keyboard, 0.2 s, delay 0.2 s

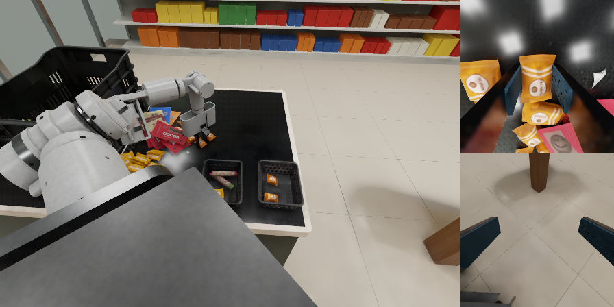R 658 775 -64, 56 68 47, 64 0 -76, 94. L -132 697 738, -1 100 -1, -72 -1 -70, 32. Base. Head 52 46. Camera 711, 0 72 69, 100 0 0

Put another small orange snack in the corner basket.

L> a1 r7 s2 x32
